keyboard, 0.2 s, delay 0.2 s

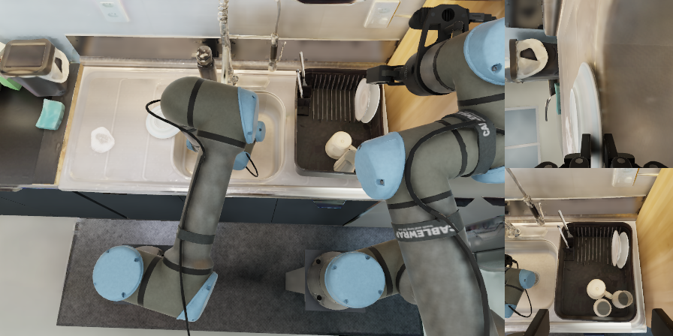R 284 606 385, 0 89 46, 100 1 -3, 88. L -274 1191 570, -94 26 23, 26 97 -6, 14. Camera 1204, -1 95 31, 100 1 0

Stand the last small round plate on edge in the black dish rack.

L> a3 r12 w1 j1 x14
